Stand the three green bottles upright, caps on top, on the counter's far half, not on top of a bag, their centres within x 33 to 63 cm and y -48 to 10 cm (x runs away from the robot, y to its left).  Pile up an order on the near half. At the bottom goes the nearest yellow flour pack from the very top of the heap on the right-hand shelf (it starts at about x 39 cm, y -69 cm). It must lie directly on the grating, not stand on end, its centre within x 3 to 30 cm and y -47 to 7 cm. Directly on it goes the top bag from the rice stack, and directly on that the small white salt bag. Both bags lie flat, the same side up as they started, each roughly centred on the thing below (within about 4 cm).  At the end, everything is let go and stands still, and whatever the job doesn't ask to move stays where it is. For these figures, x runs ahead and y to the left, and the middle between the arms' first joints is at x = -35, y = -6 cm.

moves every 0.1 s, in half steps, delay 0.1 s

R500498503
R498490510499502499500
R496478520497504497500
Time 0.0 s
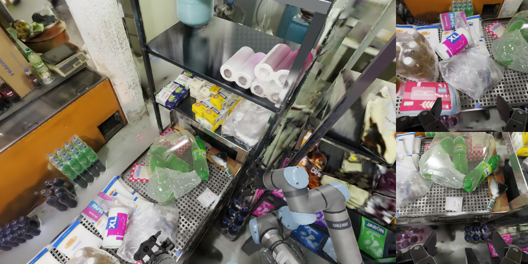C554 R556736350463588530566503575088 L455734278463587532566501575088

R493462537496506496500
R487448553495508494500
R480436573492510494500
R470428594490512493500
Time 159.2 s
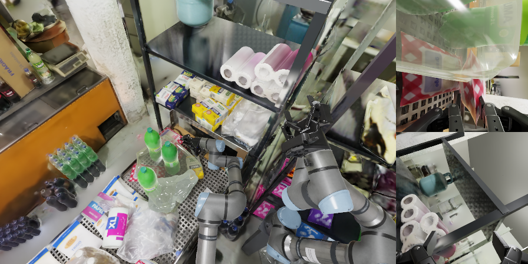C554 R578618370489480597543411487088 L470809461414534538469406515029

L503494500
hold
hold
hold
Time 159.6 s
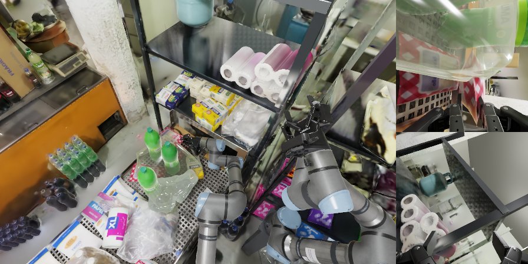C554 R578618370489480597543411487088 L470807461414534538469406513027

L500504500
L500504500
L500504500
L503506494497504500490
L508506488497508500490
L515508481497512500490
L521508472500516500490
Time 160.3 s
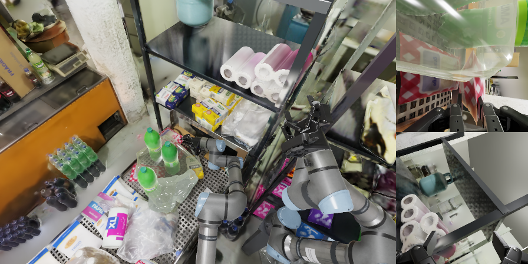C554 R578618370489480597543411487088 L470808461414534539469406514026

L525508468500520500490
L525506468500518500490
L525502466500518500490
L530502464500518500490
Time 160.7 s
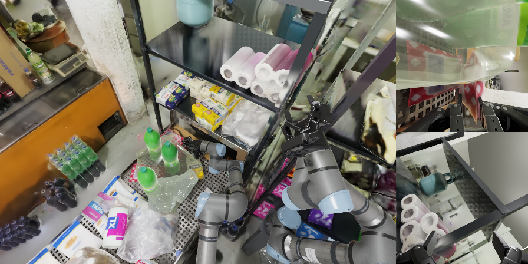C554 R578618370489480597543411487088 L473808457417534544470406516025

L530502464500518500490
L531502463500518500490
L531502463500518500490
L524502470500514500490
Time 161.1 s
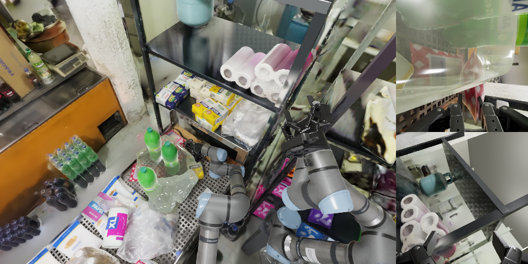C554 R578618370489480597543411487088 L476809453420534550472406519025

L525502468500514500490
L525500468500514500490
L525500466500514500490
L528500463500514500490
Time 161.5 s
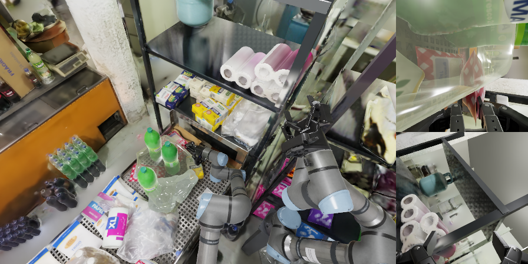C554 R578618370489480597543411487088 L479809449423534554473406520024

L528500460500514500490
L522500468500512500490
L522500468500512500490
L522500468500512500490
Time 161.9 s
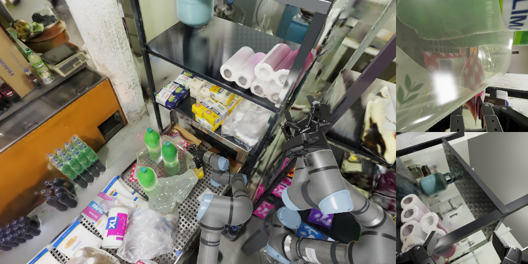C554 R578618370489480597543411487088 L482809444427534559474406522024

L524500464500512500490
L525500463500512500490
L527500461501512501490
L521500470501510501490
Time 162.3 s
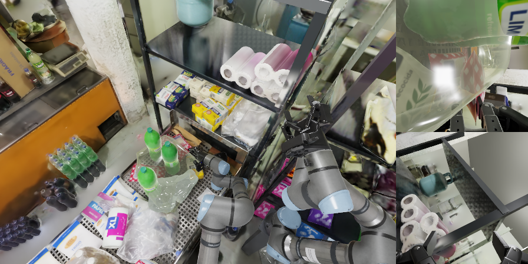C554 R578618370489480597543411487088 L485809440430534563475406523024

L522500468501510501490
L521500467501510501490
L523500463501510501490
L524498461501510501490
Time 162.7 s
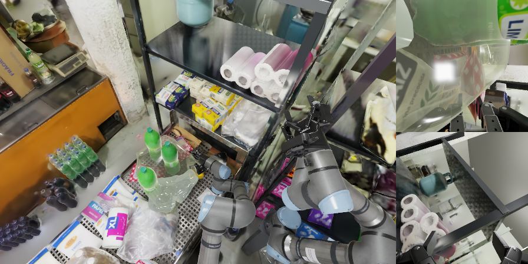C554 R578618370489480597543411487088 L487809436432533566477406523024

L524498458501510501490
L520498468501508501490
L518498467501510501490
L520498465501510501490
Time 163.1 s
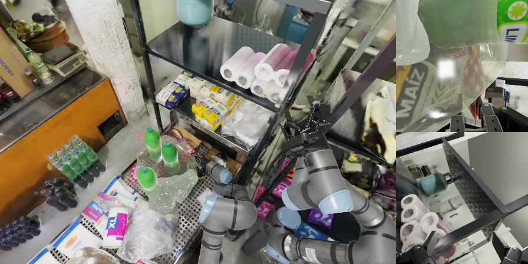C554 R578618370489480597543411487088 L490809432435532568478405524024

L520498463501510501490
L523500460501510501490
L524500458503510500490
L518500467503508500490
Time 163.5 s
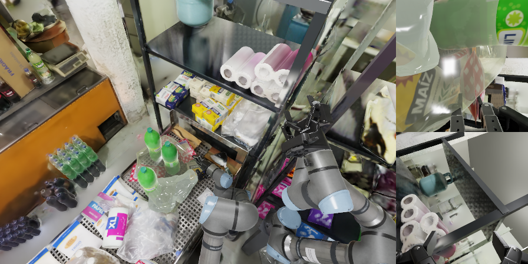C554 R578618370489480597543411487088 L492809428437532571479405524024

L518502467503508500490
L518504467500508500490
L518508464500508500490
L520510460500510500490
